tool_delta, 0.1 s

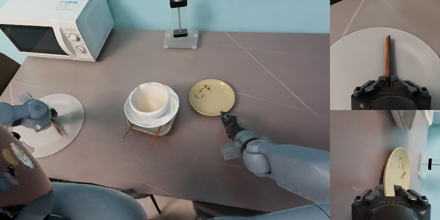R 142 815 482, -21 53 82, -14 -85 51, 25. L -618 839 531, -37 82 43, 76 0 65, 13. Camera 858, -9 84 54, 99 11 0

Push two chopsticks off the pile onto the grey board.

R500500500500500500501 L501501500500500500515
